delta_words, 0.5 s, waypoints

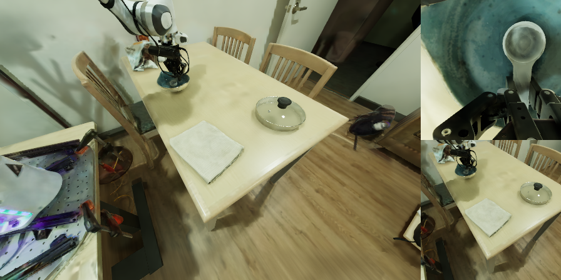R -189 376 762, 1 100 2, -92 0 40, 19. Camera 405, 0 78 62, 100 0 0

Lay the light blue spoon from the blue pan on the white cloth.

R up 48 near 11 tipaway 0 close 19
